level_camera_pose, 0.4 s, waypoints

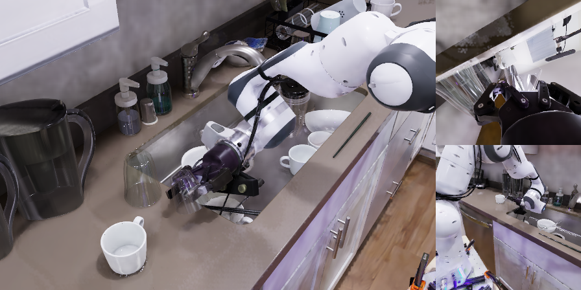R -80 678 686, -61 0 -79, 72 -42 -56, 65. Camera 768, 0 62 78, 100 0 0
R480670422439500421572458444065

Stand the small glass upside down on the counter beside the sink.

R482677420440500420580500440026
